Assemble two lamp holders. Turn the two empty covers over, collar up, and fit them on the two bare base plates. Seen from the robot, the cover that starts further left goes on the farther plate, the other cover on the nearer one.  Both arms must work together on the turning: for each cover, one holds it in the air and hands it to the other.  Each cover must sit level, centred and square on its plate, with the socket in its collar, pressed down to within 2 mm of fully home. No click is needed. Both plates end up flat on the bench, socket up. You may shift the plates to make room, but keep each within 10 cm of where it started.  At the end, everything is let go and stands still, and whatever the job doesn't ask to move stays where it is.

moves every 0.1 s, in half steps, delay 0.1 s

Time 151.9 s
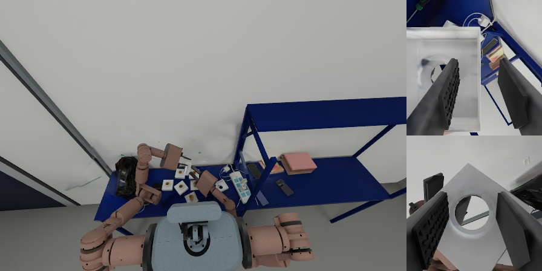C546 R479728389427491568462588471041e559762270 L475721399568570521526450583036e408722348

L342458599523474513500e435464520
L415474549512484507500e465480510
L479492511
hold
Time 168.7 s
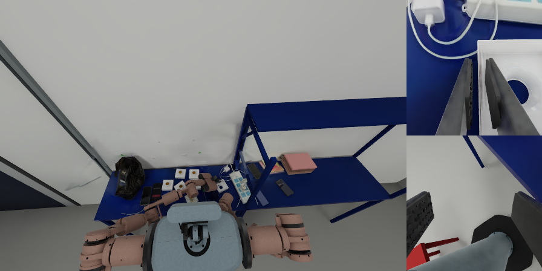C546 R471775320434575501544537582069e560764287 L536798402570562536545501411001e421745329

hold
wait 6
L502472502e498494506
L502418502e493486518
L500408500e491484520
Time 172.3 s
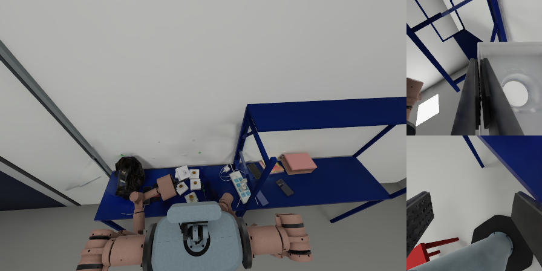C546 R471775320434575501544537582069e560764288 L473744379592478532462461584001e414767286

hold
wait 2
R471442550511502515500e482490527
R425300650537508550500e451468577
R443336619530508542500e462474560
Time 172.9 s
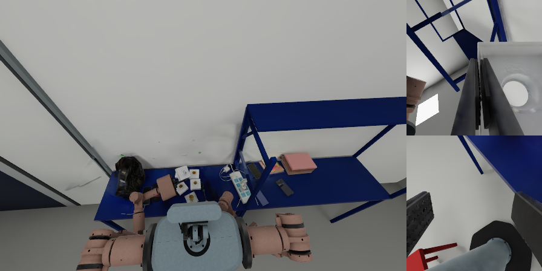C546 R466764329427568508542535584069e558762291 L473744379592478532462461584001e414767285

R457288616535508548500e458462568
R465266614539506550500e456458570
R487364559522504529500e476474539
R497472510506502506500
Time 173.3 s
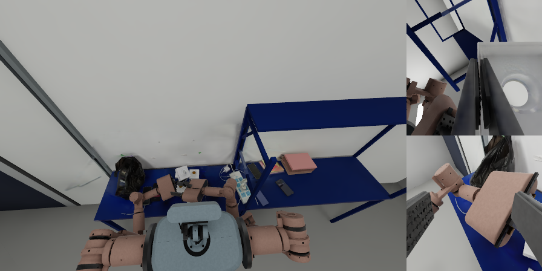C546 R457721354410535526536526590069e550755305 L473744379592478532462461584002e414767285

hold
hold
hold
hold
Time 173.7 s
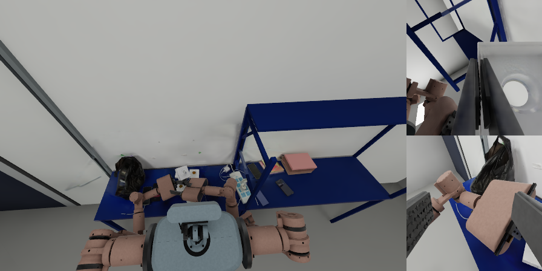C546 R457721353410535526536526590069e550755306 L473744379592478532462461584002e414767285

R530502566502516500500e509502513
R596506682506548500500e530506532
R619508701508554500500e536506534
R566504600504526498500e521504519
R517502521
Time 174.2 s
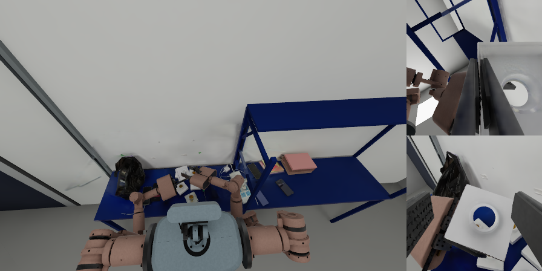C546 R473722383420533550559523578069e554756309 L473744379592478532462461584002e414767285

hold
hold
hold
R486520505e505508488
R461558516502498502500e512518467
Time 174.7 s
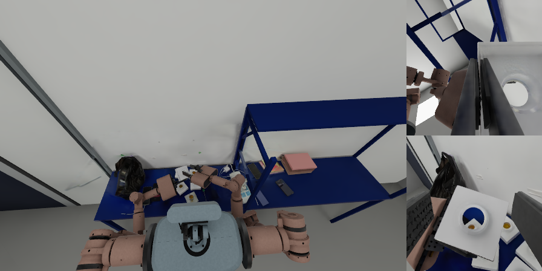C546 R473723384421533551559522577069e555757309 L473744379592478532462461584002e414767285

R457570514e514520463
R480544505e507510480
R496512500
hold
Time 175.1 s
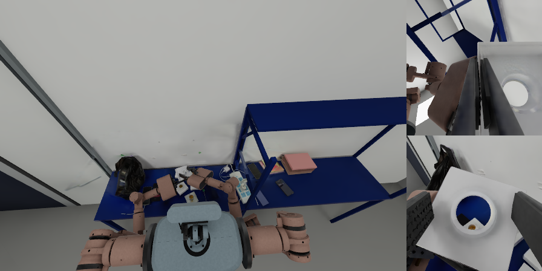C546 R468733386420533551558522578069e557759304 L473744379592478532462461584002e414767285

hold
hold
R500500500500498500460
R500500500500498500460
R500500502500500500460
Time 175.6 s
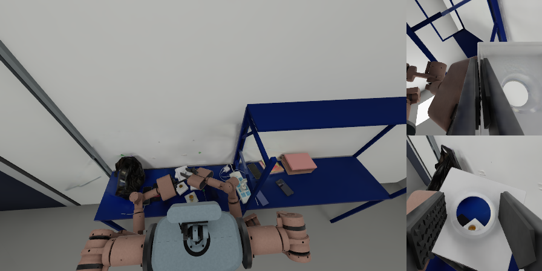C546 R468732386420532550558522578043e557759304 L473743379592477532462461584002e414767285

R500500500500500500460
R500500500500500500460
R500500498500500500460
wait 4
L500500500500500500536
L500500500500500500536
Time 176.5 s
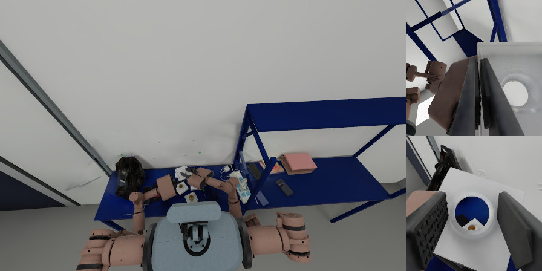C546 R468732386420532550558522578043e557759305 L473743379592477532462461584012e414767285

L500500500502500500515
hold
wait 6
L468554500487494509500e483506481
L406654493466484526500e451512447
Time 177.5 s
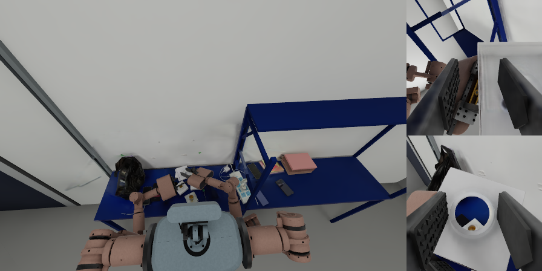C546 R468732386420532550558522578043e557759305 L471747379592480533461462584036e412767283

L389672484464482530500e443512441
L439590486483492515500e470504468
L486520495
hold
